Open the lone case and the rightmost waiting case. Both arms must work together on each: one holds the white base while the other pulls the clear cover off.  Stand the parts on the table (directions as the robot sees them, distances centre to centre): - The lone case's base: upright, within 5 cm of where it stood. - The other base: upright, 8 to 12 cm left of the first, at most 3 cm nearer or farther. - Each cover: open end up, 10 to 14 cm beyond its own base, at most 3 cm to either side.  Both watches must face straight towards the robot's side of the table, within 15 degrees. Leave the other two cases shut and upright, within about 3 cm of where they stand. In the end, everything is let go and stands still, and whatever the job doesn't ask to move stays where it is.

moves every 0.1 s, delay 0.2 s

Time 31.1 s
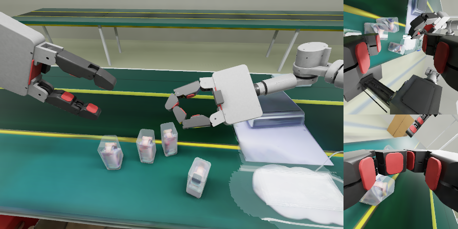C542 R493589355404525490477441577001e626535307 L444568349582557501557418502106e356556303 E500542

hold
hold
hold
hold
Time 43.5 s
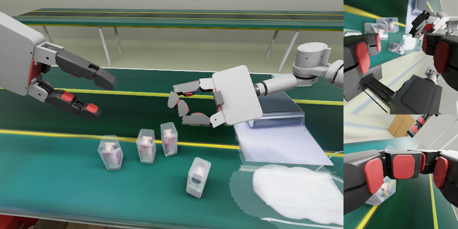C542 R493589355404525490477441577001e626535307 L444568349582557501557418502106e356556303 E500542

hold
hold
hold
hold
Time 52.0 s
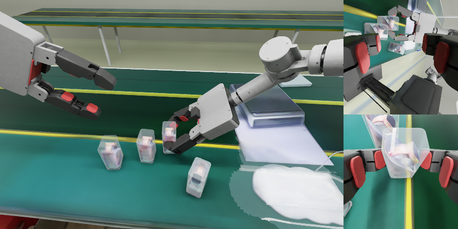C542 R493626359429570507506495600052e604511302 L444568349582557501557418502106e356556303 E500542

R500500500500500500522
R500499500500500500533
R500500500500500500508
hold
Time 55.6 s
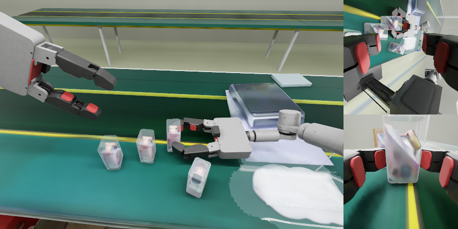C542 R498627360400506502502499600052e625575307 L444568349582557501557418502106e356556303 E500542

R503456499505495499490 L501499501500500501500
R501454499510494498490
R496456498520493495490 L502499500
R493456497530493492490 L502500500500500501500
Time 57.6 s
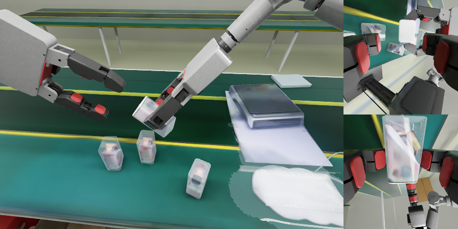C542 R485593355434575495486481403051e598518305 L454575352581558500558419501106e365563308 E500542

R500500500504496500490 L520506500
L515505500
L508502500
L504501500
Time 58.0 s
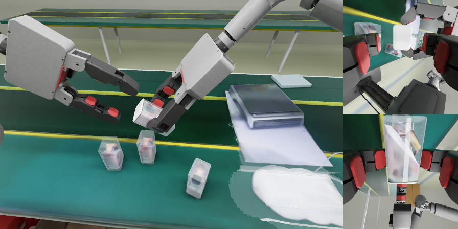C542 R485593354436577495504497400051e596519305 L464578352581558500558419501106e369567310 E500542

hold
hold
hold
hold
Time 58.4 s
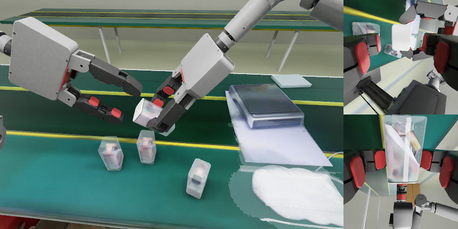C542 R485593354436577495504497400051e596519305 L466579352581558500558419501106e370568311 E500542

L502501501
L504502501501501500500
L509506501503503500500
L513509501503503500500
L515510500
L515510500501501500500
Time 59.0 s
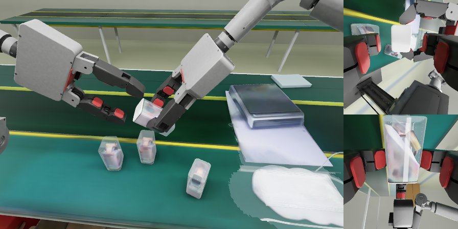C542 R485593354436577495504497400051e596519305 L468580352581558500558419498106e371569311 E500542

L511508500501501500493
L506505500500500500493
L503502500500500500487
L501500500500500500487
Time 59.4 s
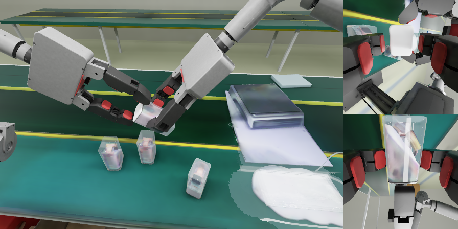C542 R485593354436577495504497400051e596519305 L474585352581558499558419496096e374572312 E500542

L500499500500500500487
L500499500500500500487
L500500500500500500487
L500500500500500500487
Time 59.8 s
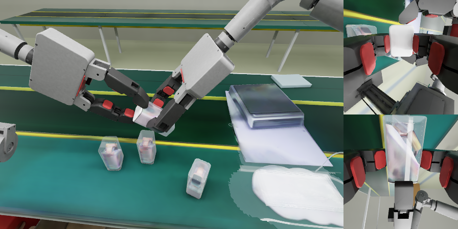C542 R485593354436577495504497400051e596519305 L474585352581558499558419496065e374573312 E500542

L500500500500500500487
L500500500500500500487
L500500500500500500487
L500499500500500500487
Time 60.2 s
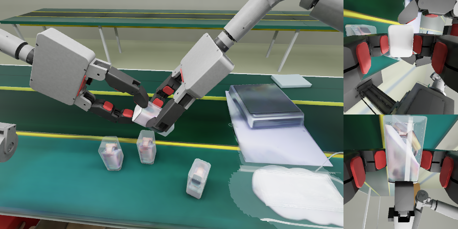C542 R484593354436577495504496400051e596519305 L475585352581558499558419496046e374573312 E500542

L500499500500500500487
L500500500500500500493
R501501500 L500500500500500500493
R502501500 L500499500500500500493
R505502501
R507504500
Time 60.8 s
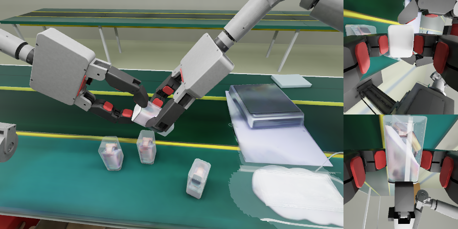C542 R484593354436576495504496400051e596519305 L475585352581558499558419496043e374573312 E500542

R508506500
R509506500 L499500500500500500487
R513509500 L498498500500500500493
R518513501 L496497500500500500493
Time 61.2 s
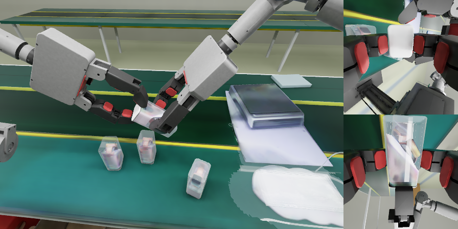C542 R487594354436576495504497400051e600519305 L475585352581558499558419496041e374573312 E500542

R526517501 L494496500500500500493
R531521500 L492494500
R535524501 L491493500
R535524501 L491493500
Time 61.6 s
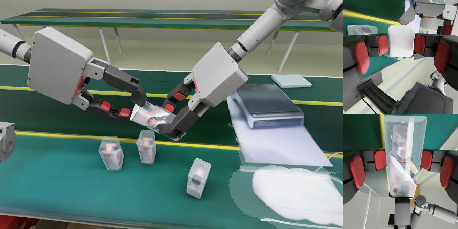C542 R496601355436577495504497400051e610519305 L473584353581558499558419496040e373572312 E500542

R529521501 L493494500e502495501
R523517500 L494495500e503496501
R514512500500500503490 L496496500
R507508500500500505490 L498498500501501500490
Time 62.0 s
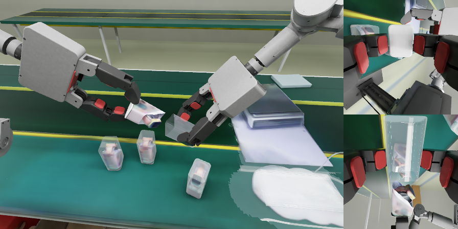C542 R509610355436577495504497400051e621522305 L469582353581558499558419496039e372570311 E500542

R499509501500501511490 L500499500507505499490
R493511501500501517490 L500499500513509499490
R488514502500502524490 L500499500523516498490
R483516503500503530490 L500500500531521497490
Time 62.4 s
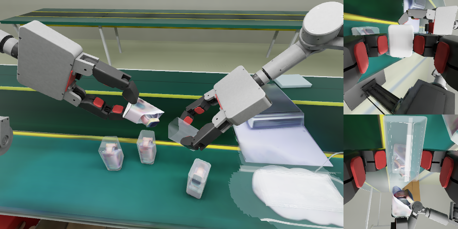C542 R511615355428569496504498400051e632531304 L468581352581558499557419487039e373570311 E500542

R480517504500504532490 L500500500539526496490
R478518504500504532490 L500500500545530495490
R477519503500503527490 L501500500548531495490
R477519502501502521490 L501500500548530495490
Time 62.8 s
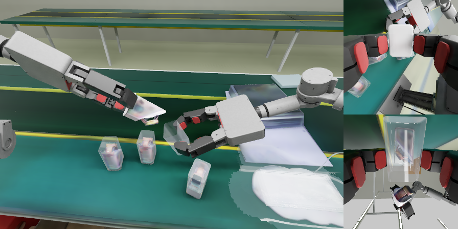C542 R505620356407538498502501400050e645557304 L468580353584555500544433441039e373573311 E500542

R479513501501502514490 L500500500549528495490
R483512499500501508490 L500500500550528495490
R489509499500500503490 L500500500550527495490
R494506498 L500500500549526495490
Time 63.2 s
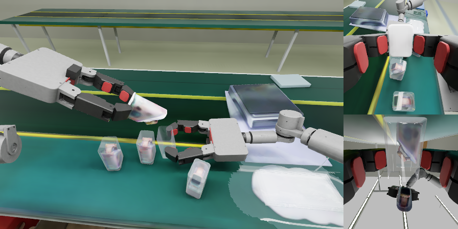C542 R495629358400506502498502400050e637588303 L468581352587548500498503400038e374580310 E500542

R498504499 L500500499550525495490
L501500499551525495490
L500501500546521495490
L500500500541518495490
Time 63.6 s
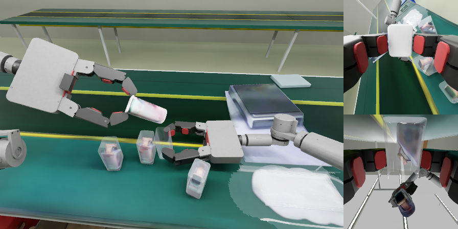C542 R493631358400505502498502400050e633591303 L468581353590543500469564429038e375584309 E500542

L500500500531513497490
L501500500522509498490
L501499500512505499490
L500500500504502500490e495499499
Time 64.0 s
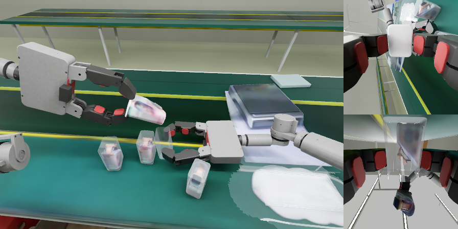C542 R493631358400505502498502400050e633591303 L468582353592538500462592487038e376588307 E500542

Le495499498
hold
hold
hold
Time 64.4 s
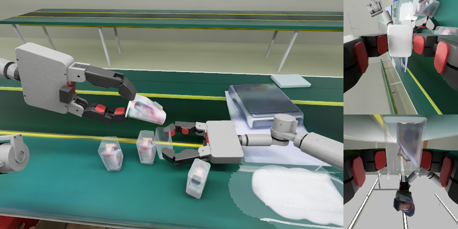C542 R493631358400505502498502400050e633592303 L468581353593537500463593499038e376588307 E500542

R500503500
R500506500499501500490
R501507500
R501508500499501500490
R500504500499501500540
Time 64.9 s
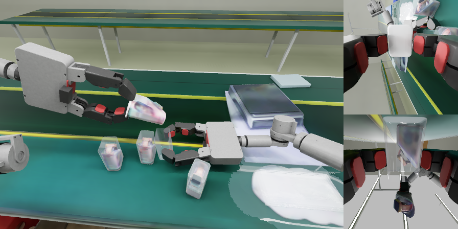C542 R493632358400505503498502400050e633592303 L468581353593537500463593499038e376588307 E500542

R500501500500500500540
R501501501500500500540
R500500500500500500523
R500500500500500500533
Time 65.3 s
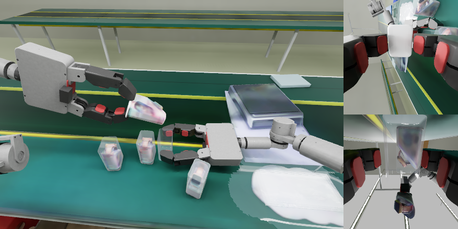C542 R493633358400504503497501400085e633593302 L468581353593537500463593499038e376588307 E500542

R500500500500500500510
hold
hold
hold
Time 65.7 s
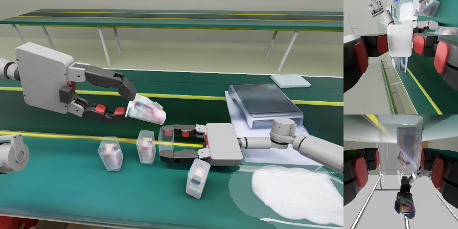C542 R493633358400504503497501400106e633593302 L468581353593537500463593499038e376588307 E500542

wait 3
R501500500
R507495500
R511491500
R516480500
R519470500
R518458502
R514451501
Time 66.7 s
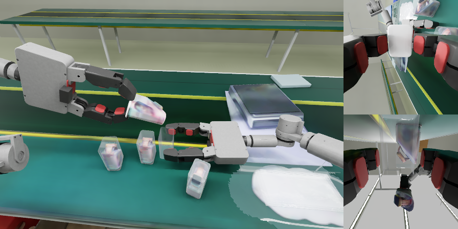C542 R498628357400504503497501400106e639589301 L468581353593537500463593499038e376588307 E500542

R508446500
R502445500500499499500
R499447499501498499500
R497447497502497499500
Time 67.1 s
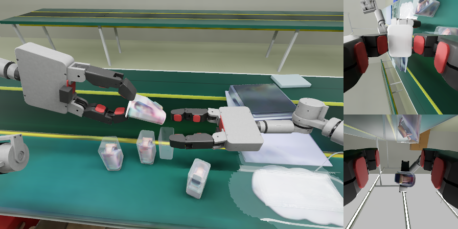C542 R503610357400504503497501400106e648579300 L468581353593537500463593499038e376588307 E500542

R497456497501497499500
R497463497501498499500
R497476497501498499500e499480502
R498486497e497486503
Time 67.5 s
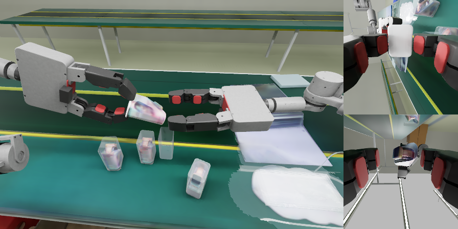C542 R502588357400505500500502400106e650566301 L468581353593537500463593499038e376588307 E500542

R500494499
R499497499
hold
hold
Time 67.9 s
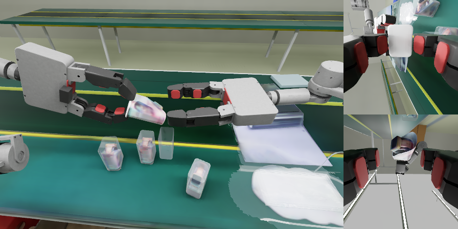C542 R501582355400507498502503400106e649560301 L468581353593537500463593499038e376588307 E500542

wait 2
R494501498499499499500
R488501497
R473502495499500498500
R461504495498501498500
R458504495
